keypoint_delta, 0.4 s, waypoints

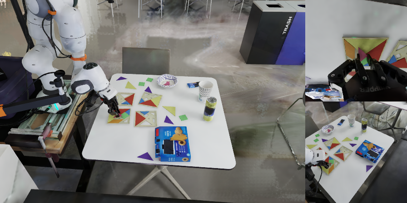R -206 894 932, 29 96 1, 1 -1 100, 28. Camera 920, 0 65 76, 100 0 0

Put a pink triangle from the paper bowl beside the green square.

R511499496508496504507497495
